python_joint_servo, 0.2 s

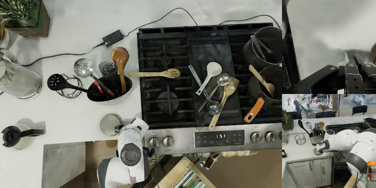R joints -78 -23 73 -148 37 157 5, 501 -99 20, 30 -16 -94, 64 77 7, 0. Camera 422 -114 942, 16 -15 -98, -69 -73 0
arm.servo_j([-1.357, -0.402, 1.274, -2.584, 0.654, 2.738, 0.088])
arm.gripper.move(0.000)

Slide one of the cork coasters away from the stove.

arm.servo_j([-1.390, -0.393, 1.324, -2.589, 0.655, 2.774, 0.118])
